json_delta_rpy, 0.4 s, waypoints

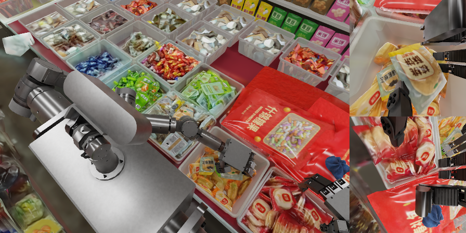R 400 -477 250, -2 0 -100, -80 -60 2, 102, tips -59 -38 150, -92 -154 147, -69 -175 144, -6 -90 65. L 380 -160 118, -5 33 -94, 71 -65 -27, 84, tips -58 68 139, -83 172 130, -51 180 130, -11 105 33. Camera -22 -199 1009, 40 37 -84, 67 -74 0

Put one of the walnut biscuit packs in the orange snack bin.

{"right": {"position": {"x": -1.4, "y": 2.1, "z": -0.6}, "rotation": {"roll": -0.2, "pitch": -0.4, "yaw": 0.4}, "grip": 0.84, "thumb": {"thumb_x": 0.0, "thumb_y": -0.6, "thumb_z": -0.2}, "middle": {"middle_x": 0.5, "middle_y": 0.8, "middle_z": 0.0}, "ring": {"ring_x": 0.0, "ring_y": 0.0, "ring_z": 0.1}}, "left": {"position": {"x": -1.8, "y": -0.6, "z": -15.1}, "rotation": {"roll": -0.8, "pitch": 0.6, "yaw": 0.1}, "grip": 0.63, "thumb": {"thumb_x": -0.1, "thumb_y": -0.6, "thumb_z": 0.3}, "index": {"index_x": -0.1, "index_y": 0.2, "index_z": 0.0}, "middle": {"middle_x": -0.1, "middle_y": 0.2, "middle_z": 0.0}}}
